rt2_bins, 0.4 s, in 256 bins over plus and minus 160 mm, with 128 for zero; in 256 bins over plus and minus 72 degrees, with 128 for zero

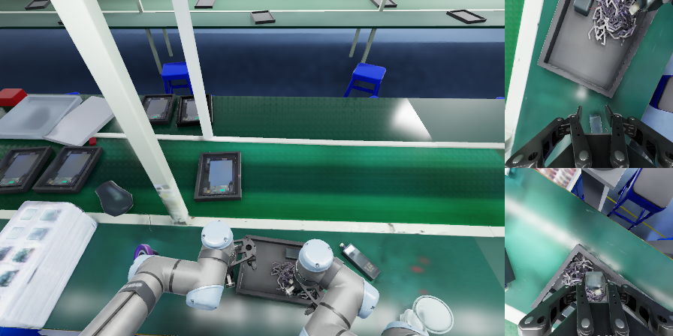R 288 -135 69, -1 0 -100, -53 85 0, 35. L 324 111 88, 0 0 -100, -95 -33 0, 52. Camera 64 0 965, 64 4 -76, 4 -100 -2

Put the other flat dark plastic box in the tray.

0 133 159 121 128 128 79 254 117 152 106 128 128 132 93
